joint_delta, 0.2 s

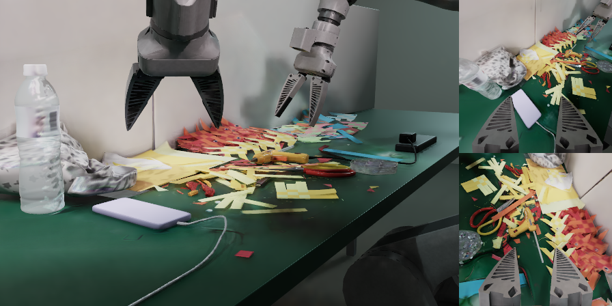R joints -3 -56 -69 -113 18 -60 58, 547 -134 97, 19 30 -93, 97 -21 13, 97. L joints 107 74 -44 -99 -34 36 -65, 464 433 149, 46 -46 -76, -71 -70 0, 119. Camera -28 1022 239, 55 -82 -18, -83 -55 0

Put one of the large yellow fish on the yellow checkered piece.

R564568426562432560561493 L505503499501496499503500
